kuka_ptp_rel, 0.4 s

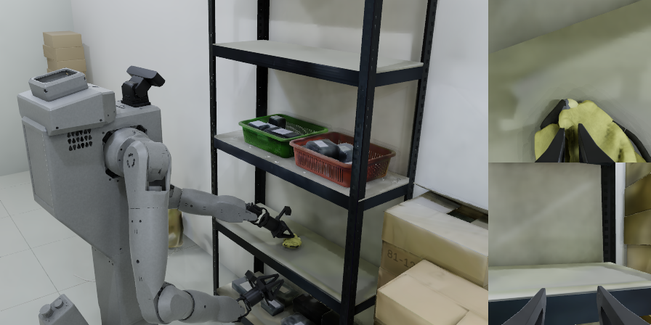R joints 15 -20 17 76 2 54 -43, 462 -328 35, 87 -27 41, -29 -96 -1, 41. L joints 36 6 -56 -56 37 21 -6, 740 -134 43, 68 -46 -57, -55 -83 1, 10. Torso joints -432. Base. Camera -707 -1443 1096, 63 70 -34, 75 -67 0

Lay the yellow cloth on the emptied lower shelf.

R: PTP_REL {A1 0.13, A2 -0.22, A3 -0.43, A4 0.00, A5 -0.07, A6 0.00, A7 -0.20}
R: GRIP(41.3)
L: PTP_REL {A1 0.60, A2 0.07, A3 0.01, A4 1.56, A5 -0.05, A6 -0.91, A7 1.28}
L: GRIP(6.9)
